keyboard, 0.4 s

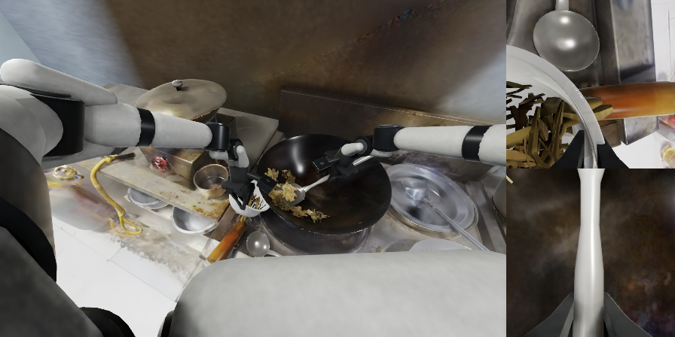R 260 534 449, -22 97 4, -36 -12 93, 15. L -45 502 314, 5 90 -44, -51 -35 -79, 6. Base. Camera 678, -2 73 68, 100 3 0

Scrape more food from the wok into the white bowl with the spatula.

R> a1 r1 s11 k3 e3 x15 L> x6
